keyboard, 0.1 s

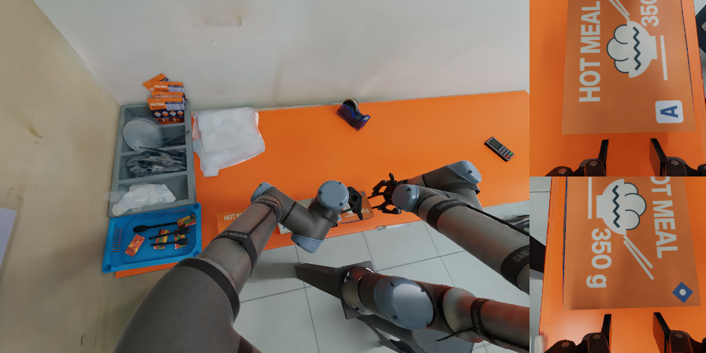R 520 726 201, -34 94 -6, -18 0 98, 41. L 317 723 160, 34 94 6, 18 0 -98, 40. Camera 777, 8 92 39, 100 -9 0

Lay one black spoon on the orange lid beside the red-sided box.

R> r5 x1 L> r5
